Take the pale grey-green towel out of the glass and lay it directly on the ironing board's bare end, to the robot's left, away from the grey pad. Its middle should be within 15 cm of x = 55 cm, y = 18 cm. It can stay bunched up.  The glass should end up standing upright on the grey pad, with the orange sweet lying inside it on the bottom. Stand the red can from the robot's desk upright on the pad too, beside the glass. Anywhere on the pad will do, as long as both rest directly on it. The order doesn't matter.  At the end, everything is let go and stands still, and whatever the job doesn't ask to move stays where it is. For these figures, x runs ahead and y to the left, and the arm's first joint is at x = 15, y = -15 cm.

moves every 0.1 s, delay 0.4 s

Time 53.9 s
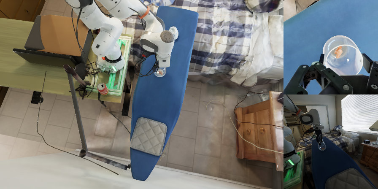C575 R531766371501600498566501575076e437638408

R492492415503498502490
R494499414503497503490
R497503413503497504490
R500505410503497503490
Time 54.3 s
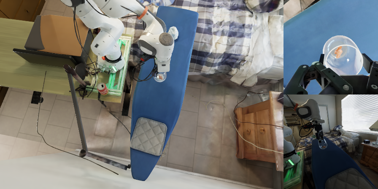C575 R529754355503600496568501574076e433639410

R501505408503497503490
R501506406502497503490
R501506404502497503490
R500507404502497503490
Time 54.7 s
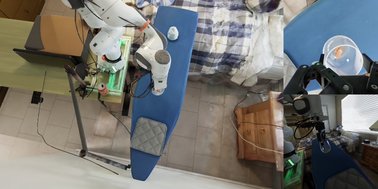C575 R524752331503600496568501573076e440637403

R500507404502497502490
R500507405503498502490
R500507406503498502490
R501509406504498502490
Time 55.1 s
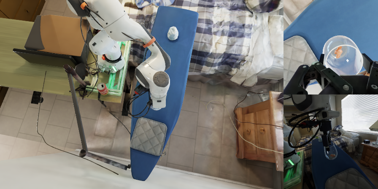C575 R521752302502600496568501574076e453637389

R502511406504498502490
R503518411504497501490
R503524415503497501490
R505529435503497501490
